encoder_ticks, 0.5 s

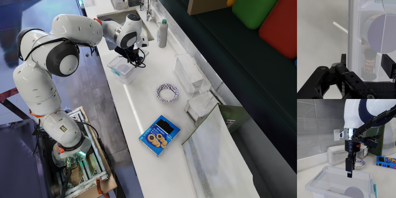R joints 20 9 5 -117 6 126 -4, 512 265 133, -6 10 -99, -41 90 12, 62. Camera 183 -508 949, 28 48 -83, 86 -50 0
2276,2146,2107,714,2122,3484,2004,62

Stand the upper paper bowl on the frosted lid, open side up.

2265,2121,2080,769,2096,3404,2064,62
